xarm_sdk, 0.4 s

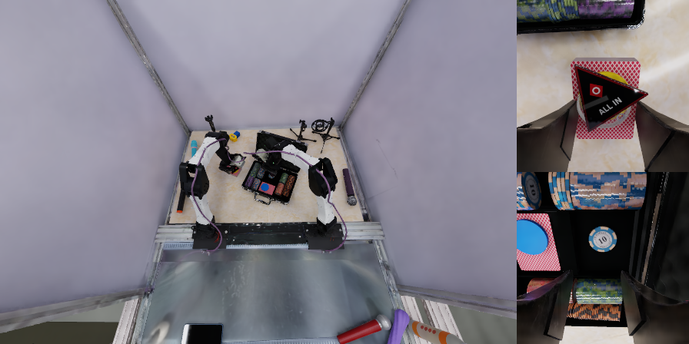R 338 -52 79, 9 29 -95, 91 -41 -4, 53. L 341 193 122, -20 -40 -90, -90 44 1, 62. Camera -167 5 978, 49 3 -87, -1 -100 -4
right.set_servo_cartesian([338.3, -52.1, 79.1, -177.6, -17.5, 65.1])
right.set_gripper_position(500)
left.set_servo_cartesian([341.1, 192.8, 121.6, 179.5, -26.4, -115.6])
left.set_gripper_position(585)

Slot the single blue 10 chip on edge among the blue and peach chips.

right.set_servo_cartesian([346.7, -41.8, 66.4, -180.0, -17.0, 66.1])
right.set_gripper_position(497)
left.set_servo_cartesian([343.9, 191.3, 118.7, 179.6, -26.6, -115.5])
left.set_gripper_position(484)
